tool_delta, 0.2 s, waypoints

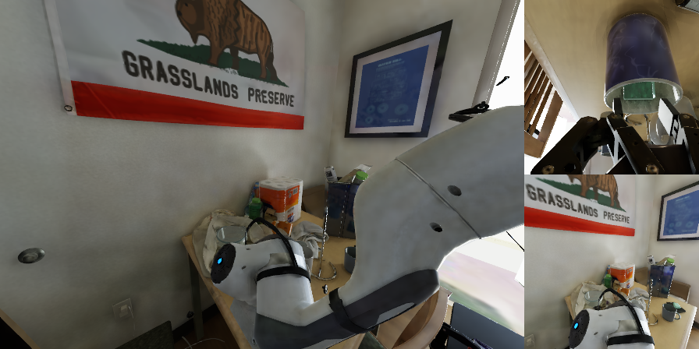R 103 489 395, 51 76 40, -61 0 79, 44. Camera 591, 0 22 98, 100 -2 0

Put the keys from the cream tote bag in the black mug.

R497500496500500500507
